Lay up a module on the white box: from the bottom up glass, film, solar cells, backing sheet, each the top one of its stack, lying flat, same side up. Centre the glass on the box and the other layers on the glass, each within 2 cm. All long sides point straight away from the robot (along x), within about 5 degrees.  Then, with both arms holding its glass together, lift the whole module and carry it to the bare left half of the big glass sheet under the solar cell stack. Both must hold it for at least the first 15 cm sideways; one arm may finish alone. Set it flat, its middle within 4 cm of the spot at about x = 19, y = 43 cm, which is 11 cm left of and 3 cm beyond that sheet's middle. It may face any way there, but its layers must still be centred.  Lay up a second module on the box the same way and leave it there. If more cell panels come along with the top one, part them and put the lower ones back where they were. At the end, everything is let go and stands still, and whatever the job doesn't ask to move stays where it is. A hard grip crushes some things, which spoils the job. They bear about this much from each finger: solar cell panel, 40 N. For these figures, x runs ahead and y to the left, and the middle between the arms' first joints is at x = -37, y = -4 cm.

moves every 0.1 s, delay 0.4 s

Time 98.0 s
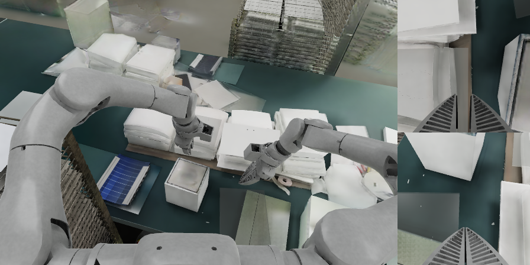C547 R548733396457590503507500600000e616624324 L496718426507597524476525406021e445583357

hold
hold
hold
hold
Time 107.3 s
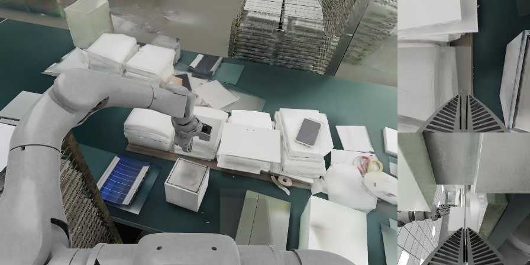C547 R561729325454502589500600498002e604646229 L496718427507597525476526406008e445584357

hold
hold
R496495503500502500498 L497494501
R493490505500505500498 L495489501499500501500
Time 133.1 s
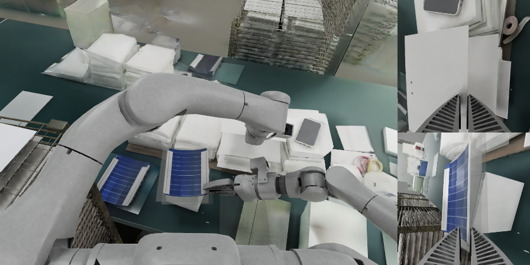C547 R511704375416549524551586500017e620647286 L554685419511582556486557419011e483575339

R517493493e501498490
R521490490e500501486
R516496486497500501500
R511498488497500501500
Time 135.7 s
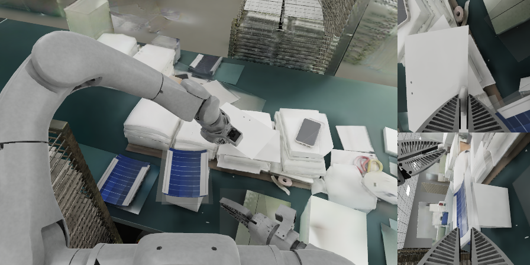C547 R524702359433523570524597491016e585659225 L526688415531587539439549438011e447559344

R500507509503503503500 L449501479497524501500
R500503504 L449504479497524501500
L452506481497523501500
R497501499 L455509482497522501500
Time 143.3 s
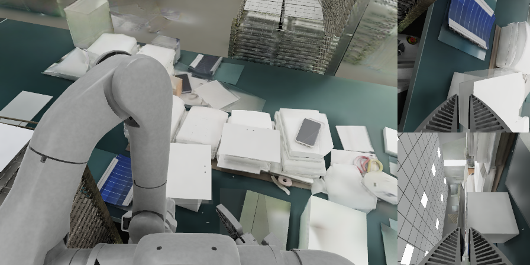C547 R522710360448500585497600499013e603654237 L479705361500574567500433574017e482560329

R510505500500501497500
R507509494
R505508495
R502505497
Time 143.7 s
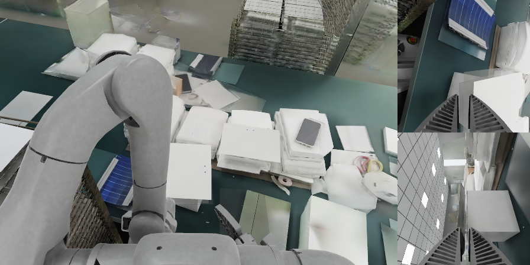C547 R522709362448499585498600500013e611652246 L479705361500574567500433574017e482560329

R500504496
R500502497
R500502498
R500502499
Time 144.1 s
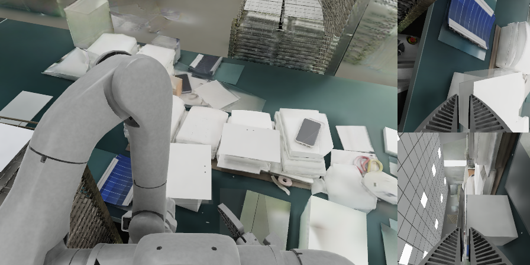C547 R523711361448500586499600499013e613652249 L479705361500574567500433574017e482560329

hold
hold
R496501505 L501505503
R493501510 L501510506
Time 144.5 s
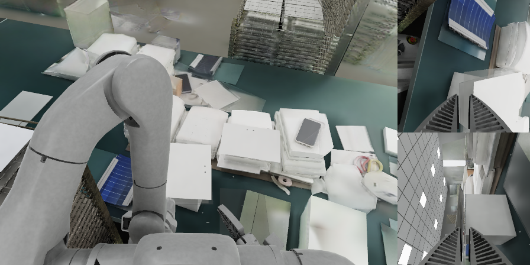C547 R523711361448500586499600499013e613651250 L479705361500574567500433574017e482560329

R488500515 L502514507
R485499517 L503516506500499500500e498519516
R484497516 L504513504e494517518
R486497514 L502510501
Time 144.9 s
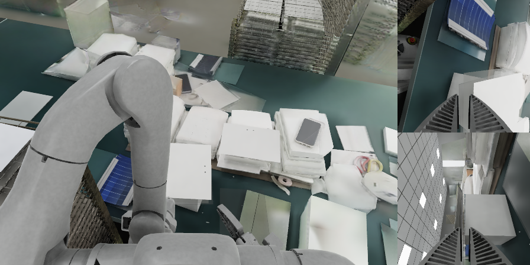C547 R523712362449501586499600498013e613652250 L479706362500574567501433574017e482562330

R491498507501499500488 L501505501
R494498501501499500488 L501501501
R496501498
R496501498
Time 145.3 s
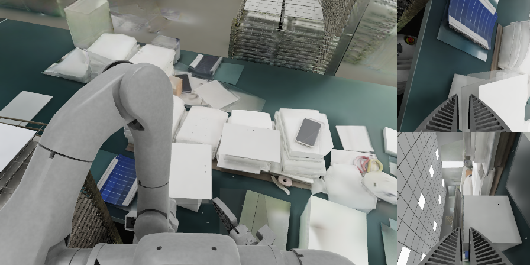C547 R519712369449501586499600498013e610657251 L479711364499574567501433574017e482567335

R496501498
R496501498 L502500500500500500483
R497501498 L502500500500500500483
R498501498 L501501499500500499493
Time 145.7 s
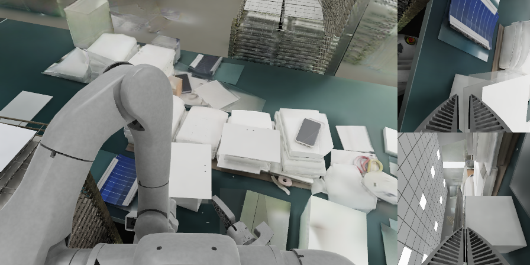C547 R518711370449500586498600499002e609658252 L479712364499574567500433574017e482568335

R498501498 L501501499500500499495
R498501498 L501501499500500500495
R498501498 L501500499500500500495
R498501498
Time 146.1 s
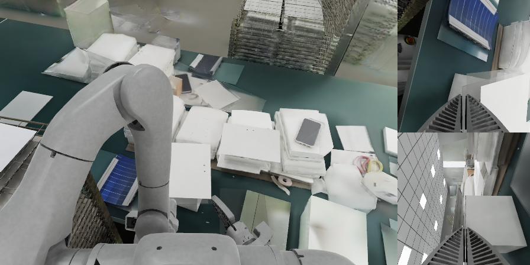C547 R517711370449500586499600499002e609658252 L479712364499574567500433574005e482568335

R498501498
R498501498
R498501498
R498501498
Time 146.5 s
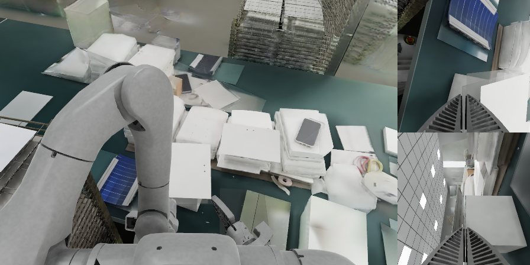C547 R517711370449500586499600499002e609658252 L479712364499574568500432574005e483568335

R498501498
R498501498
R498501498
R498501498
R498501498
R498501498
R498501498
R498501498
R498501498
R498501498
R498501498499499500514
R498501498499499500507
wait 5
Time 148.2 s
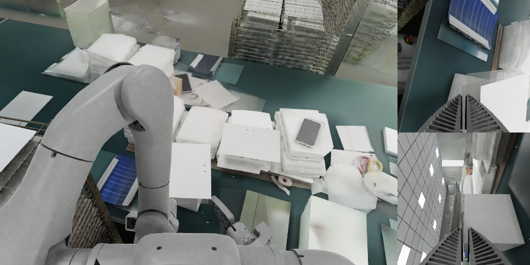C547 R517712370448501586499600498008e609658252 L479712364499574568500432574005e483568335

R499499501
R498499501
R497500501
R496500501
R497499501
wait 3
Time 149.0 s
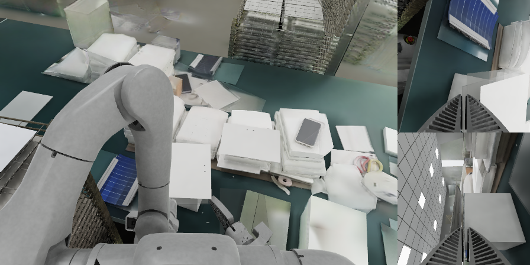C547 R516712369448501586498600498008e609658252 L480712364499574568500432574005e483568335

R500500501501500499493
R500500501501500499493
hold
hold
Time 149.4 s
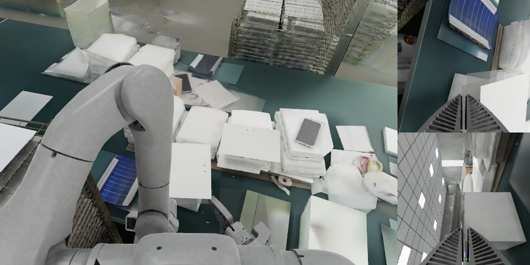C547 R516712370448501586499600498008e609659252 L480712364499574568500432574005e483569335

hold
hold
hold
hold
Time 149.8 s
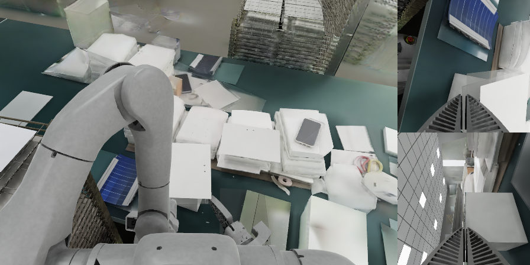C547 R515711370448501586499600499002e609659252 L480712364499574568500432574005e482568335

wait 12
R499495501 L499494501
R498488501 L498487502
R493473504 L494472506
R490461507500498501498 L490460509501499500495e470455485
R480464514501495501498 L481464513501495500495
R471473518501492501498 L473473515501492500495
R465479522501490501498 L468479517502490500495
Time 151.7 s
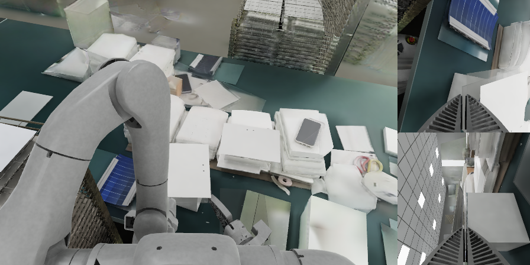C547 R514707371448502586500600497003e610657253 L478707364499575566500434575005e478563334

R464481524501490501498 L467481517502490500495e485480486
R463482525501490501498 L466482517502490500495e488480483
R463482526501490501498 L467482518502489500495
R463483525500490502498 L468483517502489500495
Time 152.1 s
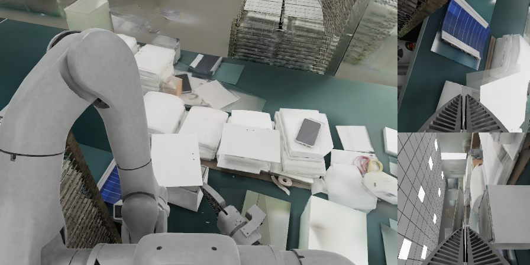C547 R506698376442502581500600497003e612657258 L471698366494575565495434575005e469551330

R464483525500490502498 L469483517502490501495
R473486519501493502498 L476486515502493501495
R482488514501495501498 L484489512502495500495
R491494507 L491493508
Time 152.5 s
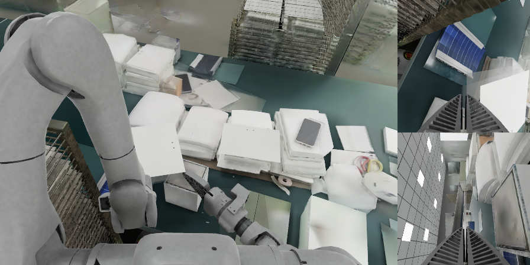C547 R489692386430502571501600498003e609665269 L456692371484575564482434573005e462544325

R497496503 L496495506
L498496504e504498496
L498496504e504499496
L498497504
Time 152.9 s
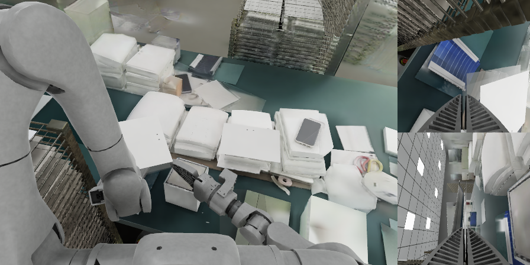C547 R481688392424502565501600499003e605669277 L449689374479575563477434571004e458541323

L499498503
L499498503
L499498502
L499499501
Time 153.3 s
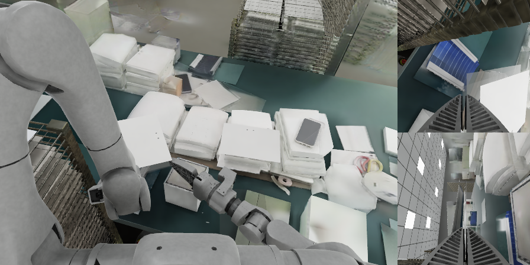C547 R481688392424501565501600499003e605669277 L449689375479575563477434571004e458540322

hold
hold
hold
hold
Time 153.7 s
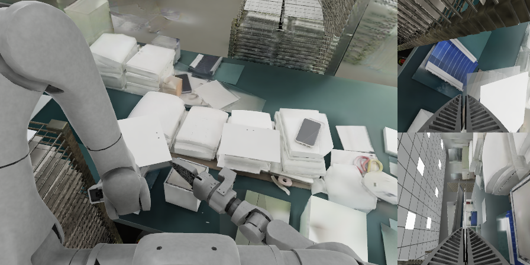C547 R481688392424501565500600498003e605669277 L449688375479574563477433571004e458540322

L501501499500500500514
L501502497500500500506
R497500508 L501503497
R495500517 L501503496
R494499521 L501503496
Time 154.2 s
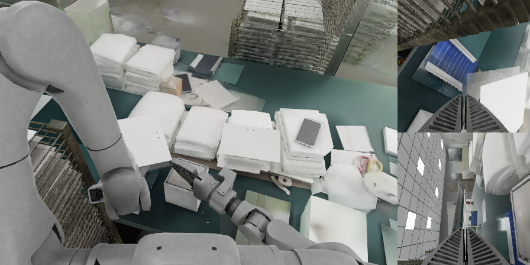C547 R481688392424501565500600498003e605670278 L449688376479574564477433570006e458540322

R493497522 L501503497
R496497514 L500495498
R499497506 L500488500
R494501502 L497469507
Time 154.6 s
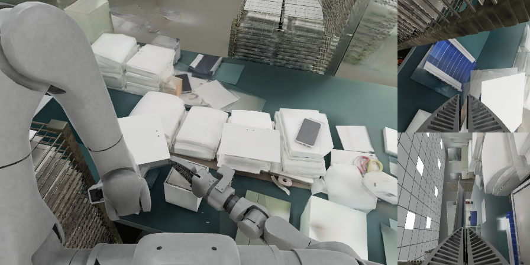C547 R479689397424502565500600498003e603671280 L449688376479573564477432570010e458540321

R488503503 L495455512
R474504506500499498498 L502454520497496493500
R463505509501499496498 L511460524493492486500
R455503510501499496498 L517471526490488480504
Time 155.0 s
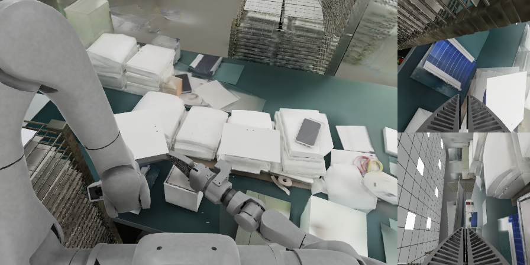C547 R478689400424501565500600498003e600674283 L449685376479574563477433571010e455537317

R453502511501500496498 L521480525488486476500
R452502511501500496498 L521486523488482476505
R452503510501500497498 L520488521489479477500
R453505510502500497498 L516493515492476479500
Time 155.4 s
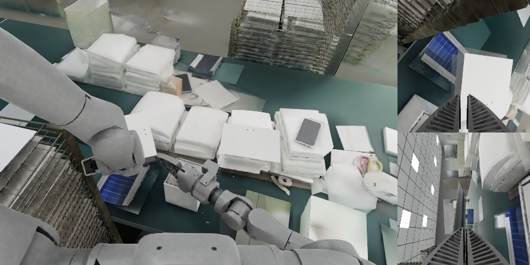C547 R465693400423505563504600496003e592678287 L451671382484582554463444574011e441528301

R454508510501500497498 L513495512494473482500
R455512510501500497498 L511496511496471485500
R456515510501500497498 L509496512498470488500
R457518510501500497498 L508496511498470489500
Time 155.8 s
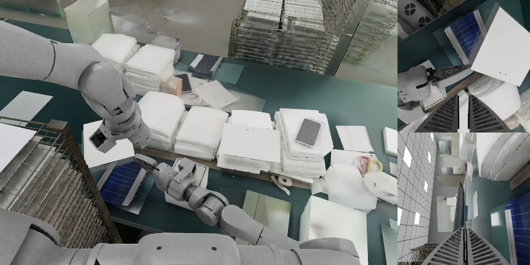C547 R443698403422511562510599495003e575684294 L459664392503592538425477562015e430530303

R458519511502500497498 L508497511498470488500e500503507
R460521511502500497498 L508497511498471488500e496503507
R461524511501500497498 L511496510498471487500
R463525510 L511495510498470488500
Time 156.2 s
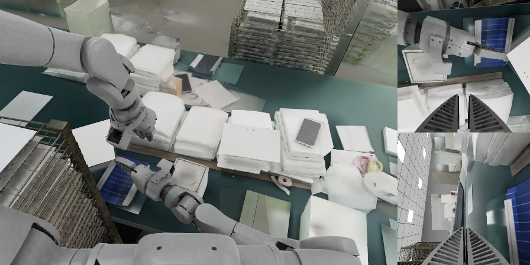C547 R425707405422515560515599494003e558685300 L464662396506593536403497523015e431531306

R465525509502499498498 L510496511498470488500
R476524505 L509496511499470488500e499502505
R487521503 L508496511498470489500
R494516501 L508498509498469488500
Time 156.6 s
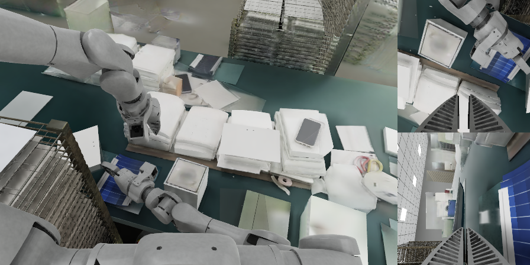C547 R410719408422518560518598494003e542683304 L468661399506593536404515478015e431532308

R497511500 L509497511498469488500
R498505501 L508497511498470489500
R499502501 L508497511498470489500
L507497511499473489500
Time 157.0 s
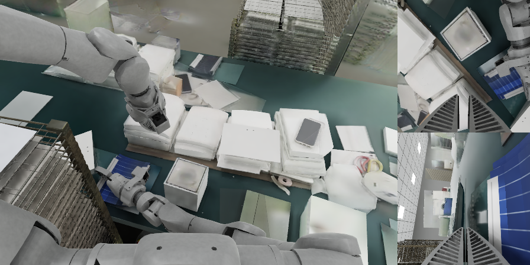C547 R404728409422519560520598495003e529678307 L471659403507593536423528443015e432532310

L506497510499475490500
L505498507499482494500
L502499506500489497500
L502500503500496498500
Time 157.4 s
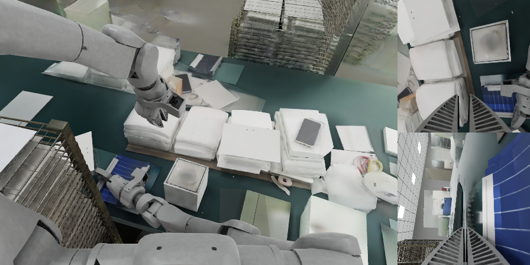C547 R403730409422518560520598495002e526677307 L476657407507593536465536413015e436533312

L502500502
L502500501
L502500501
L502500500
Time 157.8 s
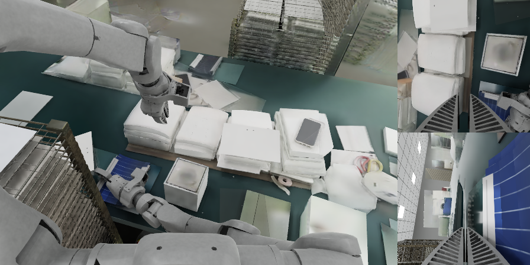C547 R403730409422518559519598495002e526677307 L477656409506593536484537408015e437533314

L502500501
hold
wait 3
R501500500499500500514
R500500500499500500505
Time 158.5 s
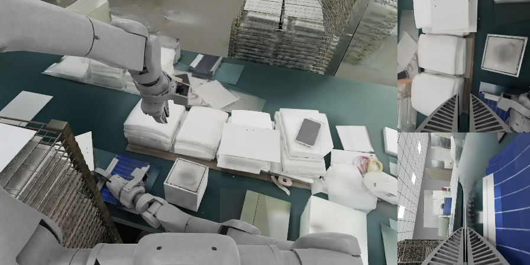C547 R403730409422518560519598495002e526677307 L477656409507593536484537408015e437533314

R500499499498500499500
R500499499496500497500
R502499500494501495506
R503500501491502493506
R502500500488502491506
R502499500487502490500
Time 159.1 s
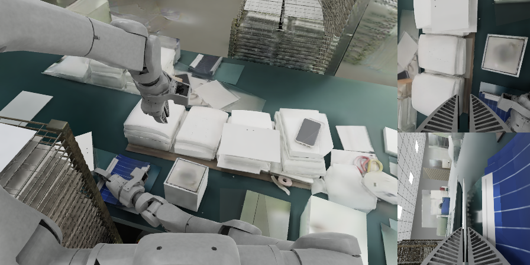C547 R402730409422522559522597492004e528677307 L477656409507593536484537408015e437533314

R501497502487502489506
R500497502486502488505
R498495502487502490506
R497494503488502491500
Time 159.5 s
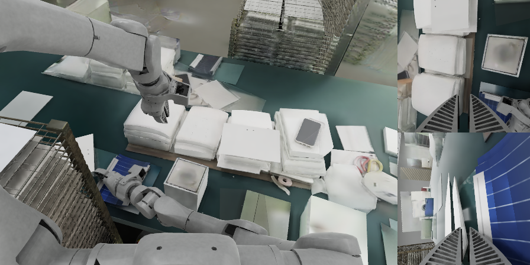C547 R403732409428543555535590476011e530677309 L477656409507593536484537408015e437533314

R501495500493501495500e495489515
R504492498e510501508
R512496497
R513498493
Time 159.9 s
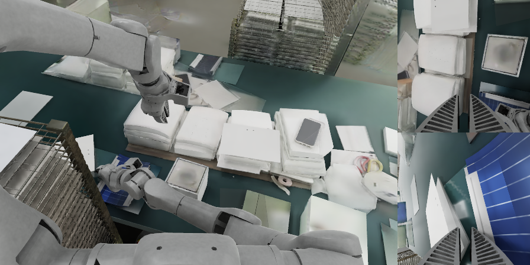C547 R404734409438562548547578459017e526673314 L477656409507593536484537408015e437533314

R512493490500499498500
R512485492501498497500
R512470494501498495500
R512459495501497494500
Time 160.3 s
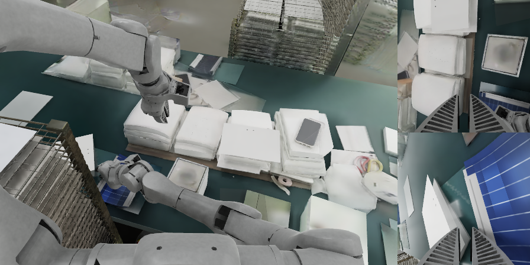C547 R406731407439565545548576456019e528673317 L477656409507593536484537408015e437533314

R508461500502497495500e511491521
R508472503502499496500e510490521
R505485502
R502493503
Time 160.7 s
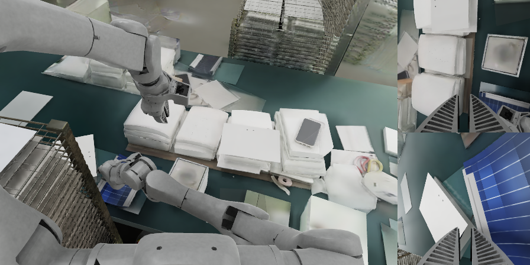C547 R410722402442569542554572457019e533673319 L477656409507593536484537408015e437533314

hold
R501501499
R501501498
R501501498
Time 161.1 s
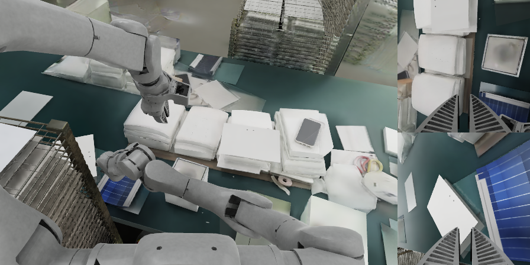C547 R412714403443570543557571459019e535671324 L477656409507593536484537408015e437533314

hold
hold
hold
R495504501503496501500
R490507503505493501500
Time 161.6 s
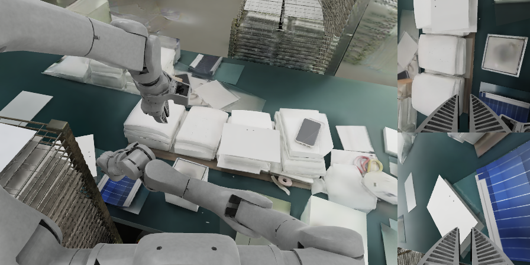C547 R412714403444571543557571459019e535671325 L477656409507593536484537408015e437533314

R481514507510488500500
R472517510514484500500
R469519512516482500500
R469518514517482500500
R474520514512487500500
R478521512507493499500
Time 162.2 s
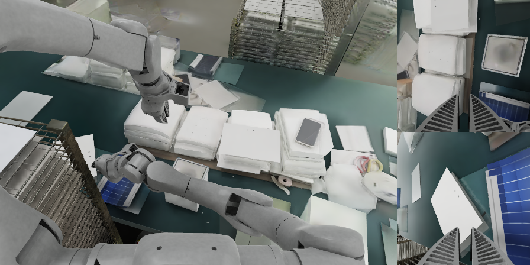C547 R405718404437565542560575474019e535670326 L477656409507593536484537408015e437533314

R485517507504497499500
R490513503
R495510501
R497506499
